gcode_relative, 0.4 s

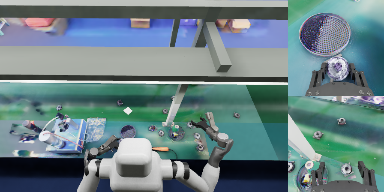R 369 -436 218, 76 32 -57, 37 -93 -3, 72. L 245 159 17, 51 -64 -58, -78 -62 0, 51. Camera -88 -41 1282, 53 1 -85, 2 -100 0

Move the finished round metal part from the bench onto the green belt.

T2 G91 G1 X-3.5 Y7.0 Z8.0 A0.0 B0.0 C0.0 S36.5
